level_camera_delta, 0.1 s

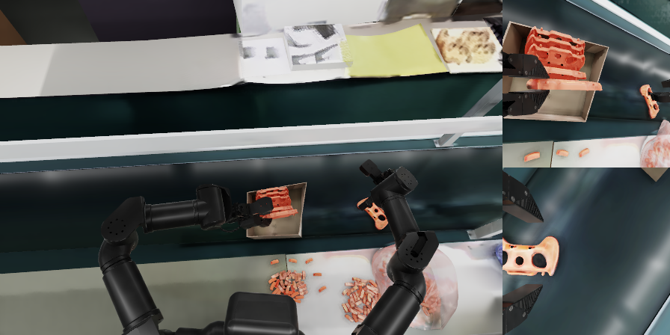R 517 1230 482, -5 100 6, 79 0 62, 97. L 79 1157 388, 49 83 27, 23 17 -96, 18. Camera 1287, 1 89 46, 100 -1 0

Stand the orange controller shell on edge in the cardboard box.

R498513500500500501501 L499525499498500500482
